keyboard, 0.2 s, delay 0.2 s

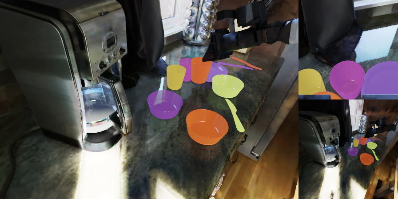R 224 288 642, -57 46 68, 79 9 61, 5. Camera 411, 1 60 80, 100 -2 0

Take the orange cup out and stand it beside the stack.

> d1 f14 s4 k1 l1 x5
